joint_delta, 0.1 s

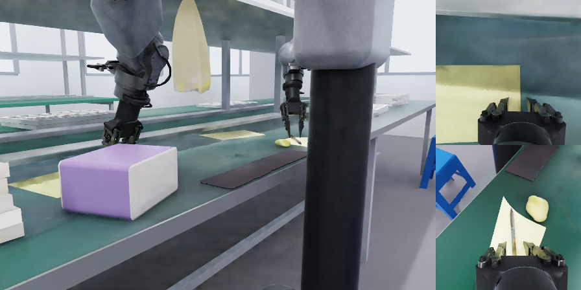R joints 22 11 -95 94 6 28 -56, 255 -346 23, -26 37 -89, 81 58 0, 35. L joints 27 -32 38 -104 -106 25 -56, 440 262 12, 41 4 -91, 10 -100 1, 37. Camera -262 771 210, 59 -78 -18, -80 -60 0

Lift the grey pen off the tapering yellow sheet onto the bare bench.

R500502500498501501498501 L499500500500498501499501
